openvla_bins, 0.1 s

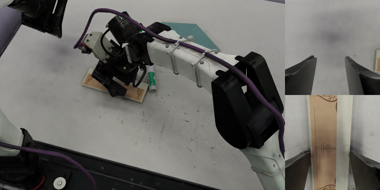R -73 -37 819, -53 28 80, 32 -81 49, 63. L -255 -183 809, 19 1 98, 93 32 -18, 46. Camera 702, 0 -52 -86

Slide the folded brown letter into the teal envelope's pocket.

135 123 131 129 129 129 160 128 128 128 128 128 128 128
